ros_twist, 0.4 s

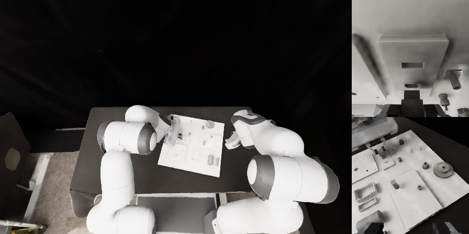R 423 -289 180, 26 47 -84, 73 -66 -14, 46. L 501 -7 50, -18 -69 -70, 97 -25 0, 20. Camera -81 49 1200, 54 -2 -84, -3 -100 1

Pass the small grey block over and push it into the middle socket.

right_twist: {linear: {x: 0.000, y: 0.000, z: 0.000}, angular: {x: 0.00, y: 0.00, z: 0.00}}
right_gripper: {position: 0.046}
left_twist: {linear: {x: 0.000, y: 0.001, z: -0.011}, angular: {x: 0.01, y: 0.00, z: 0.02}}
left_gripper: {position: 0.000}
